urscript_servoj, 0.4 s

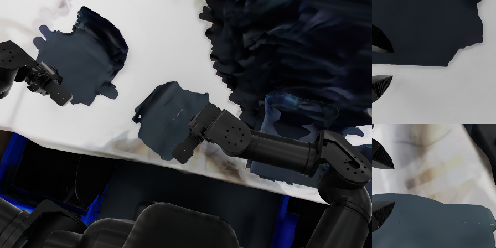R joints -73 -27 96 -111 28 24 85, 374 -11 27, 10 -4 -99, 46 89 1, 49. L joints 49 114 14 -86 -6 -11 -44, 421 545 28, 11 19 -98, -87 48 0, 35. Camera 161 6 992, 23 5 -97, 22 -98 0
servoj([-1.2737, -0.4700, 1.6827, -1.9360, 0.4894, 0.4179, 1.4775]) # right
rq_move(124) # right
servoj([0.8602, 1.9936, 0.2473, -1.4944, -0.1040, -0.1915, -0.7757]) # left
rq_move(160) # left

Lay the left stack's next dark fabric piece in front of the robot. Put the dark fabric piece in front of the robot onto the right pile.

servoj([-1.2599, -0.4730, 1.6969, -1.9230, 0.4996, 0.4064, 1.4579]) # right
rq_move(232) # right
servoj([0.9006, 2.0087, 0.2587, -1.4853, -0.1009, -0.1744, -0.7538]) # left
rq_move(255) # left
